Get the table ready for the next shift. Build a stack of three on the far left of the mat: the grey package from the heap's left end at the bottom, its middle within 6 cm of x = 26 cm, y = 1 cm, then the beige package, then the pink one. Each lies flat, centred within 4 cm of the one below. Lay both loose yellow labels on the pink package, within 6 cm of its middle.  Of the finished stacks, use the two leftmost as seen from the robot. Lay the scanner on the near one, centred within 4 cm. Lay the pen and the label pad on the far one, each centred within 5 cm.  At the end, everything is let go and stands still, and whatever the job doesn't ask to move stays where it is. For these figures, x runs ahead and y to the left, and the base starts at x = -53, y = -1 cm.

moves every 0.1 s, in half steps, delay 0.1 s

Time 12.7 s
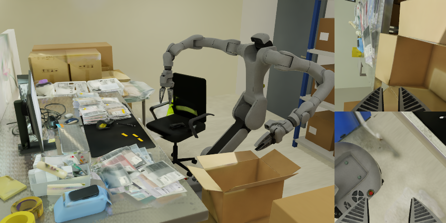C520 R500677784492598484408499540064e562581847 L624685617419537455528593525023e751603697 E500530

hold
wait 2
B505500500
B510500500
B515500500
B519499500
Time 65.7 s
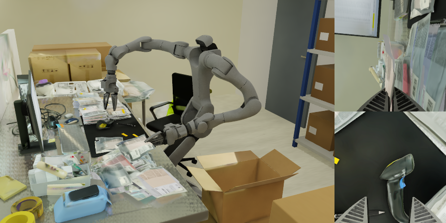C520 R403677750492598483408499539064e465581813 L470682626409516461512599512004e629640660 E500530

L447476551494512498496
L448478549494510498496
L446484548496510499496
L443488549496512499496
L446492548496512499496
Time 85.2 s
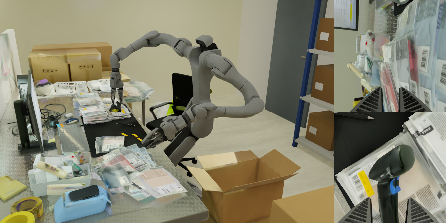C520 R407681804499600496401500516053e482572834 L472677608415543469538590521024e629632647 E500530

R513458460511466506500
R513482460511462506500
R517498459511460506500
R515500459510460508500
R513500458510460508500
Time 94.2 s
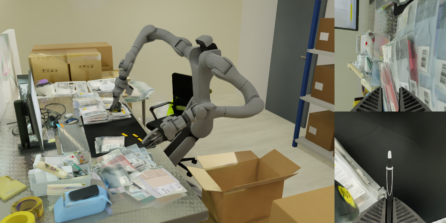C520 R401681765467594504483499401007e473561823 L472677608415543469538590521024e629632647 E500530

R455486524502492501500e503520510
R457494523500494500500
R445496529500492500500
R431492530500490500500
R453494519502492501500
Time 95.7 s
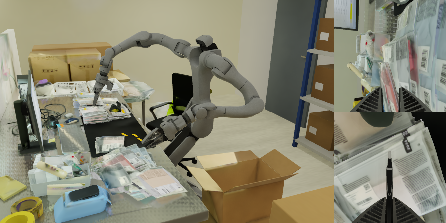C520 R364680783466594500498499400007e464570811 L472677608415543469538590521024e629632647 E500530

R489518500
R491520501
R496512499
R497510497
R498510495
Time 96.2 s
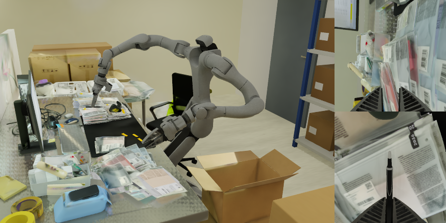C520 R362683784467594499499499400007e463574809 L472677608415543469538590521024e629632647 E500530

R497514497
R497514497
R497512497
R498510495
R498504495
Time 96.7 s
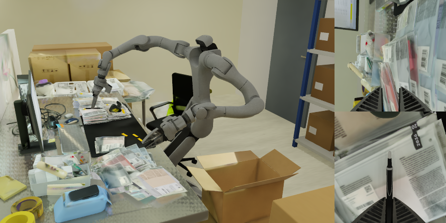C520 R361687784467594499499499400007e462575808 L472677608415543469538590521024e629632647 E500530

R496500494
R496500494
R498500495
R500500496
hold
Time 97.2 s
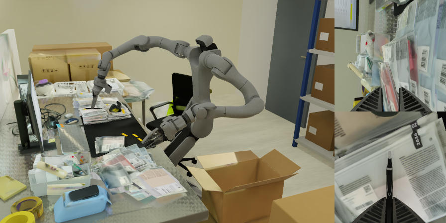C520 R361687784467594499499499400007e462576807 L472677608415543469538590521024e629632647 E500530

hold
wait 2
R501500498500500500523
R501500498500500500523
R500500500502500501515
hold
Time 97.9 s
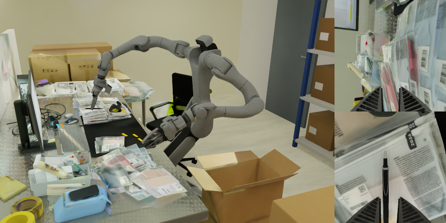C520 R361687783467594499500499400027e462575807 L472677608415543469538590521024e629632647 E500530

hold
hold
hold
R515468488500506500500
R531438473500512500500
R542448456497520501500
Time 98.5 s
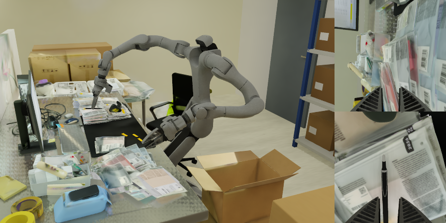C520 R365682781467594502496501400028e463572809 L472677608415543469538590521024e629632647 E500530

R549478450497526501500
R550496450497526501500
R550498450497524501500
R553500449497524501500
R552500445497524501500
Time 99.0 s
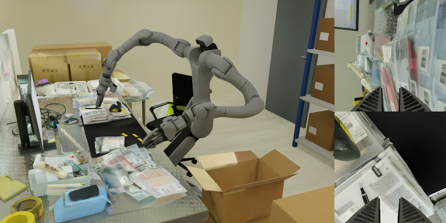C520 R377680771468594509474500403028e465566812 L472677608415543469538590521024e629632647 E500530

R553502443497522501500
R555504444499520502500e493506489
R557506444500518500500e491508484
R540510466499512497500
R538512467498510499500
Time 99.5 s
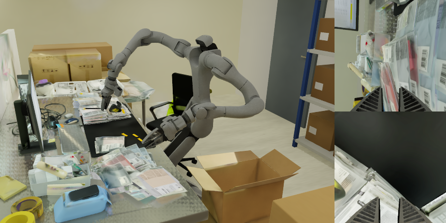C520 R389681760469594514458500409028e464566809 L472677608415543469538590521024e629632647 E500530

R548512456500512500500
R560514448500512500500
R539510465500506500500
R540512466498506499500
R550514457498510499500
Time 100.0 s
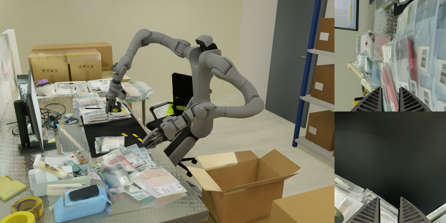C520 R398683752470594516452499413028e462566804 L472677608415543469538590521024e629632647 E500530

R559516449501512498500e486498450
R540512468501508498500e491494462
R535508462500506500500
R547512453500510500500
R560516448500510500500
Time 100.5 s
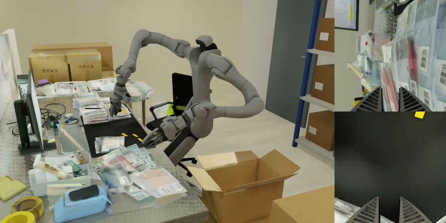C520 R410686741472594519443499418028e460566795 L472677608415543469538590521024e629632647 E500530

R542514468500506500500
R542514468500508500500
R550514457498510499500
R562518448499510497500
R540514468501506498500e497508456
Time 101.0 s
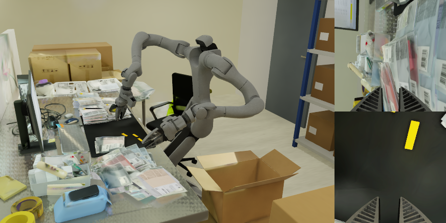C520 R422689731473594521437499422028e458570784 L472677608415543469538590521024e629632647 E500530

R540514468500508500500e498510452
R545512459499510502500
R557516449500512500500
R540514468501508498500
R542514468501506498500
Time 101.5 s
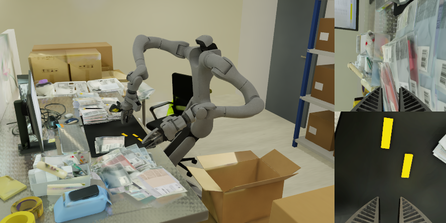C520 R432692722475594523431499427028e458575772 L472677608415543469538590521024e629632647 E500530

R549514459500510500500
R561516450500512500500
R542514468501508498500
R537518475501506498500e510512461
R538522473500508500500e513514458
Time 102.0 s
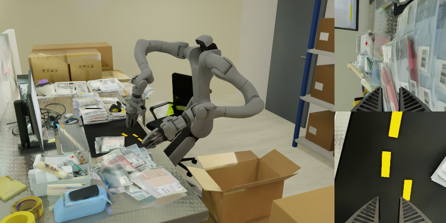C520 R441694715477594525426499433028e459580762 L472677608415543469538590521024e629632647 E500530

R533520468500506500500
R529518473498504499500
R521512484
R513516494
R506518496e505500487
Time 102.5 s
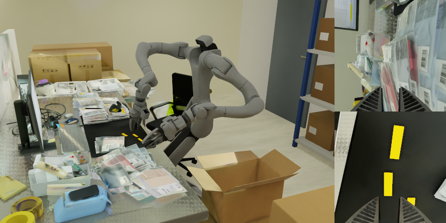C520 R447698710477594525424499435028e462584755 L472677608415543469538590521024e629632647 E500530

R506520496e506498485
R500514496
R501512496
R503514499
R504516500
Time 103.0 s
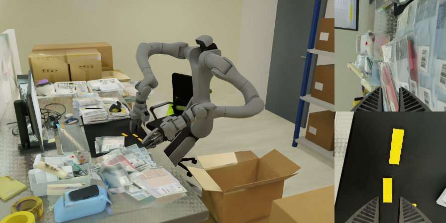C520 R447702709477594525423499436028e463584753 L472677608415543469538590521024e629632647 E500530

R503516499e504496489
R503512499e505490487
R498502495
hold
hold
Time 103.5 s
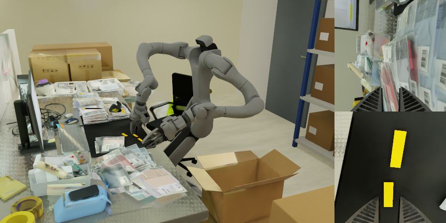C520 R447704709478594525424499435028e463584752 L472677608415543469538590521024e629632647 E500530

hold
R504504501500502500495
R504508506500504500495
R504508506501504498493
R503508503e503492492
R504508501e504488489
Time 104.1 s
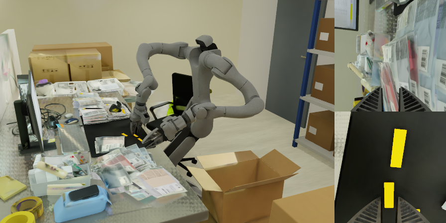C520 R448705710479594526422500437020e463584752 L472677608415543469538590521024e629632647 E500530

R498504495
R500502496
R501504498
R502504501
R502506501e506484489
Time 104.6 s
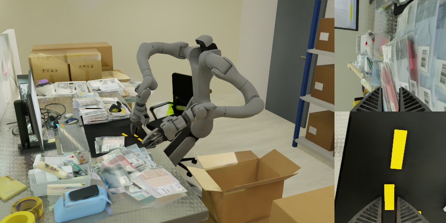C520 R448706710479594526422499437019e464583750 L472677608415543469538590521024e629632647 E500530

R502504501e506484489
hold
hold
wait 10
R502502501500500500487
R502502501500500500487
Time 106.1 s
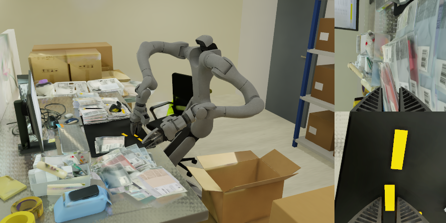C520 R448706710479594526422499437010e464581749 L472677608415543469538590521024e629632647 E500530

hold
hold
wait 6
R490458492500496500500
R481414482500494500500
R456416462499480502500
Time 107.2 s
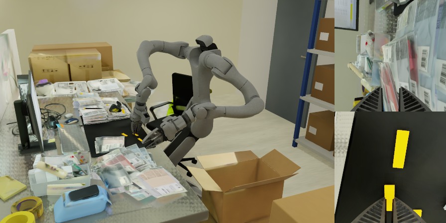C520 R448702710479594526423501436008e464578749 L472677608415543469538590521024e629632647 E500530

R438444449497466503500
R458472465499476502500
R461484466499476502500
R451492458499466502500
R447492453499460502500
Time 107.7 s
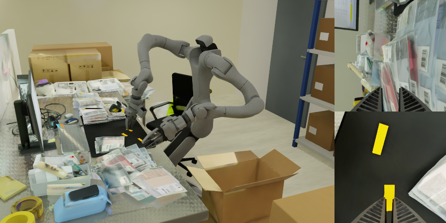C520 R436693700473594520442500419008e465567749 L472677608415543469538590521024e629632647 E500530

R447492453499460502500
R446494455500460500500
R446494455500460500500
R446494455500460500500
R448496455500460500500
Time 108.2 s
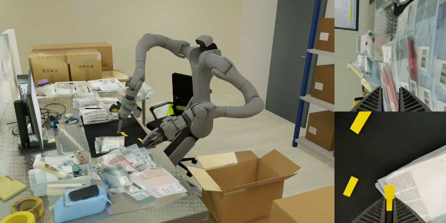C520 R425693689468594510470500405008e465566750 L472677608415543469538590521024e629632647 E500530

R448498457500460500500e491520514
R448498457498460499500e491524514
R451502458498462499500
R454502462500466500500
R467504475502476501500
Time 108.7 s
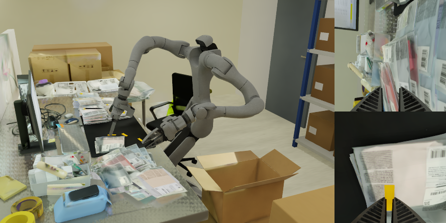C520 R413693678467594498504499400008e463571752 L472677608415543469538590521024e629632647 E500530

R475512480500484500500
R478518485499488502500
R481518489501490503500
R489510494502494501500
R493510495
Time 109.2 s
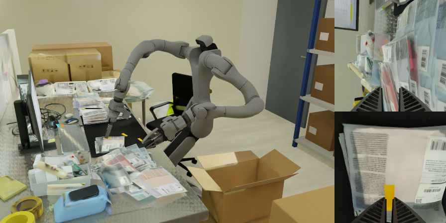C520 R408696673467594494516499401008e464577750 L472677608415543469538590521024e629632647 E500530

R492512497
R492512499
R492510499
R492510499
R492510497e499524502
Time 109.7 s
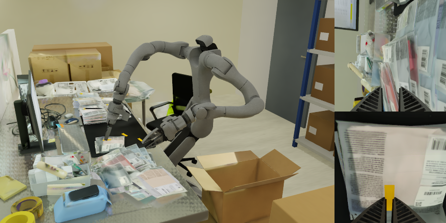C520 R407699672468594494516499401008e464581749 L472677608415543469538590521024e629632647 E500530

R492508499e499522504
R496506500
R495500502
R496496500
R496496500
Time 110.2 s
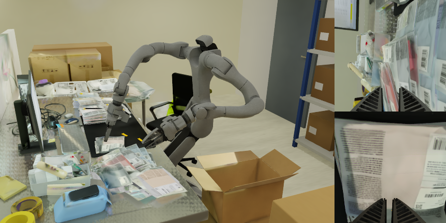C520 R406701672467594494516499401008e464584749 L472677608415543469538590521024e629632647 E500530

R496496500
R496496500
hold
hold
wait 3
R500500500500500500522
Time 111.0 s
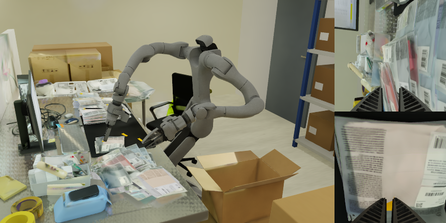C520 R406700672467594494517500401008e464584749 L472677608415543469538590521024e629632647 E500530

R500500500500500500522
R502500501500500500515
hold
hold
hold
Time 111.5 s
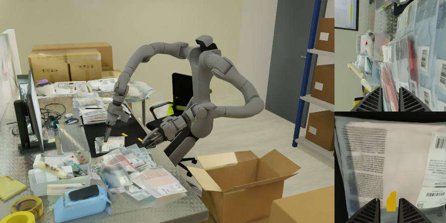C520 R406700673467594494517500401028e464582749 L472677608415543469538590521024e629632647 E500530

hold
R516468504500508500500
R533438510500514500500
R547450517497526501500
R555478525499536502500
R562496527500540500500
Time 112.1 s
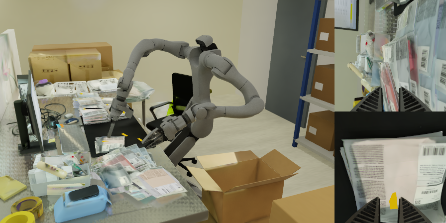C520 R415693676466594499500499400028e464575750 L472677608415543469538590521024e629632647 E500530

R564500524500538500500
R563502526500538500500
R564504524502538501500e508510484
R563504526502538501500e510516480
R567512527501540498500
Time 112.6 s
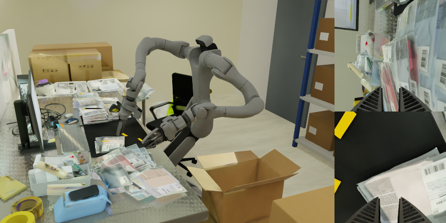C520 R430693682467594510466499406028e466574747 L472677608415543469538590521024e629632647 E500530

R565510526501540498500
R566510524501538498500
R565512526503538499500
R563512526503538499500
R564512524501540498500
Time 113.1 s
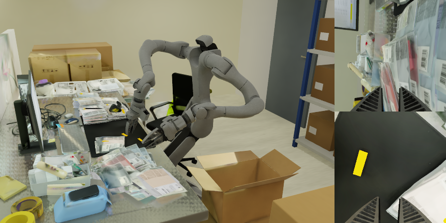C520 R443694687472594520439499420028e469578742 L472677608415543469538590521024e629632647 E500530

R562512523501540498500
R537508516502524501500
R532516512502518501500
R534522511501520498500
R537524514501520498500
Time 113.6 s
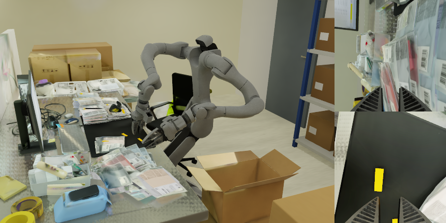C520 R455697692479594527420499440028e472584737 L472677608415543469538590521024e629632647 E500530

R524514509501512498500
R513518505
R506520502
R506522502e505502493
R503520503e505496493
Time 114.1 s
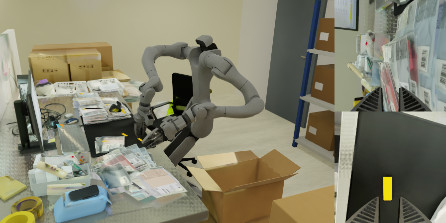C520 R458701693481594528417500444028e473589736 L472677608415543469538590521024e629632647 E500530

R501514498
R500512500
R503516503
R505518504
R503514503
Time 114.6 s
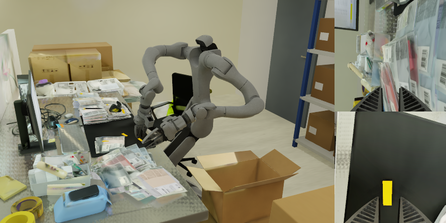C520 R458704693481594528417499444028e474589735 L472677608415543469538590521024e629632647 E500530

R501508503
R501504503
R501504503
R501504503
R502504501
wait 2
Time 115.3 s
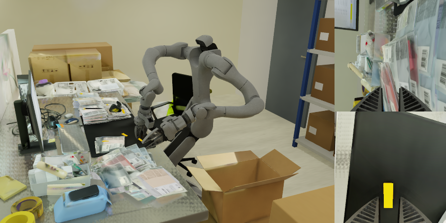C520 R458705693481594528417500444028e474590735 L472677608415543469538590521024e629632647 E500530

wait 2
R502504505500502500492
R504508508500504500492
R504506508500504500495
R503504503
R502502501
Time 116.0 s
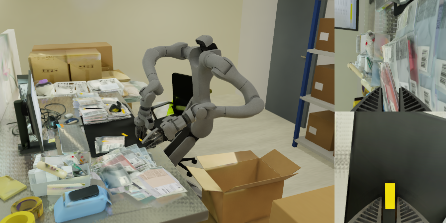C520 R458706694481594528417500445019e474591735 L472677608415543469538590521024e629632647 E500530

R503502499
Re501488496
R501502498e502488494
hold
hold
